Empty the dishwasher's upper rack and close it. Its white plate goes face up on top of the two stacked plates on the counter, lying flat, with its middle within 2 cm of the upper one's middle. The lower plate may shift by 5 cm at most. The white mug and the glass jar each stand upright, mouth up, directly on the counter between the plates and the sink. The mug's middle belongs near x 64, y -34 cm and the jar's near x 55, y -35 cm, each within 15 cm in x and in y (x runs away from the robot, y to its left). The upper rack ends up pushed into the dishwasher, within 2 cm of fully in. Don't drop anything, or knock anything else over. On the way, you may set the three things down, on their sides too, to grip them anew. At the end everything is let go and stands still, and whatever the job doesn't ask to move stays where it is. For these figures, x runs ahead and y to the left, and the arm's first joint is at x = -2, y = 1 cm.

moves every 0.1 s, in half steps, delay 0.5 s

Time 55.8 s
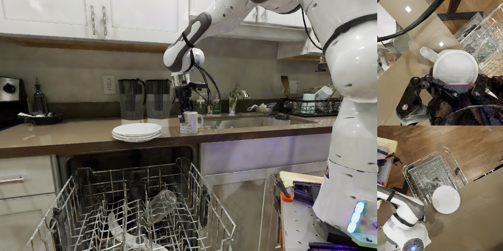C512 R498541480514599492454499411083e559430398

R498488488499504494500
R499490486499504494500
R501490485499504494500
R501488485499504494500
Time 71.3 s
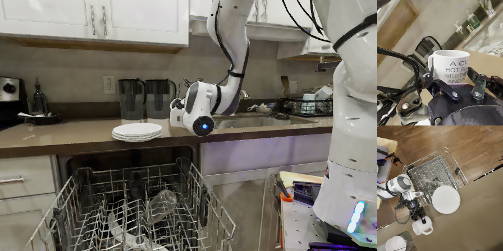C512 R493526487479499598571569516080e550424378

R477500519516492450490
R479500517515492456490
R481498514514492462490
R486488513511496473490
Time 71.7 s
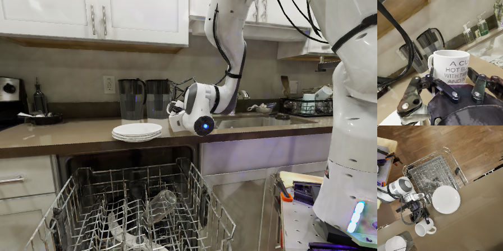C512 R490528490474500597586546523080e548426379

R486484513510496478490
R486482513510496478490
R486484513511496475490
R488484513509496476490
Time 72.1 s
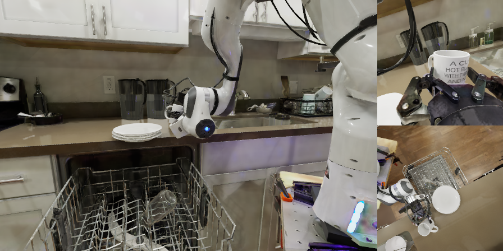C512 R487532492470501595593523529080e545429380

R490484510508496480490
R492478510507498486490
R494474509506498491490
R494470509505500495490
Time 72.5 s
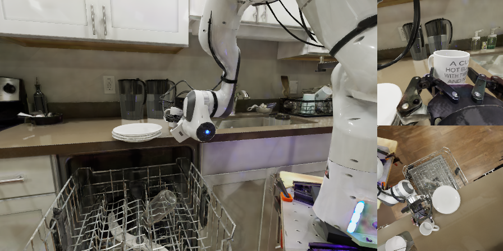C512 R486534492468501595594511532080e543431380

R494468509
R496466509
R496466509
R497472507
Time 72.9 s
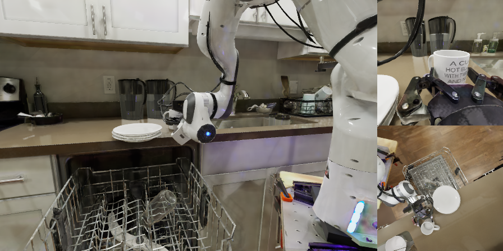C512 R485536493466501594594502533080e541433381

R500480502
R502486498
R503492497
R505494497
